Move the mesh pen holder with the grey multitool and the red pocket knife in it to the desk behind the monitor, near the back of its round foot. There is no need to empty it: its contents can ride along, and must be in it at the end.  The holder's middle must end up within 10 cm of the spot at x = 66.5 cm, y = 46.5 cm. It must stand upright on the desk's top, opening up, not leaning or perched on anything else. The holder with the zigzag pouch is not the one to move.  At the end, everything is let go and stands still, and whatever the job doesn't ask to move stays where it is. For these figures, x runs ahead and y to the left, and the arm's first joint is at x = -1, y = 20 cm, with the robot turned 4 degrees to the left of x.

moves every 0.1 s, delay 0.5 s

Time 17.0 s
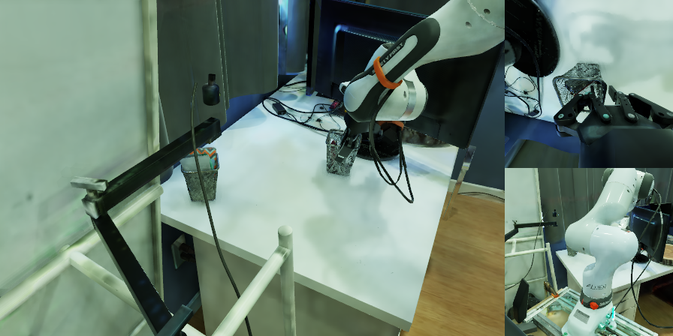C535 R560651481478595521468513406040e607519384

R510445491
R512434487
R512429484
R510439484498500500540
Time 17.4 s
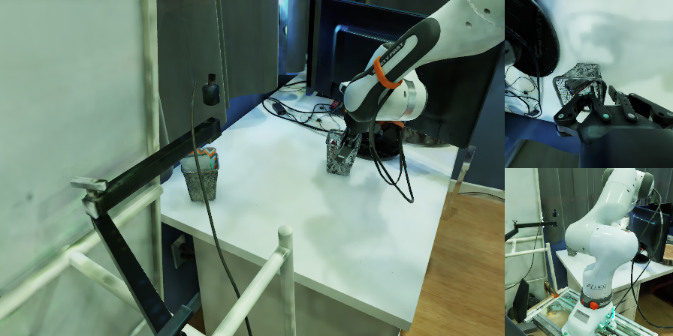C535 R560650481478595522468514406040e607518383

R507451484498500501540
R503471486498499502540
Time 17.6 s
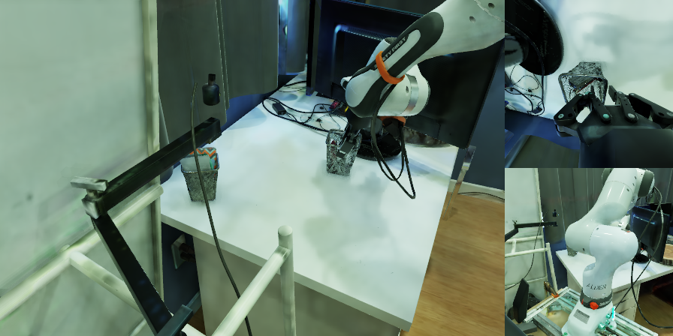C535 R561644482478595523468515406040e608515381

R499486489498499502536
R498497493498499502527
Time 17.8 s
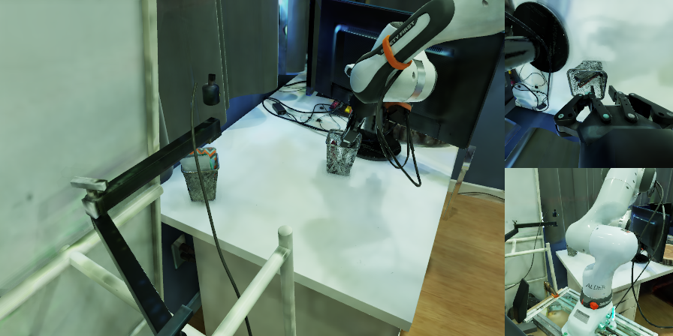C535 R563634481479595523468516407040e610509376

R496500495498499503519
R496500497498499503510
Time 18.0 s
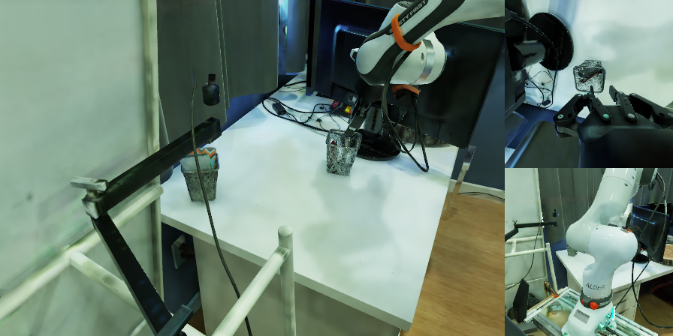C535 R565625480480595523468516407051e610504371

R496499499499499503500
R497498500
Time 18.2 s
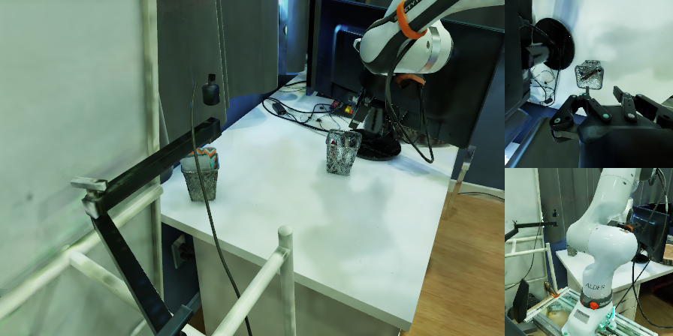C535 R566621479480595523467516407069e611502369

R498499500
hold
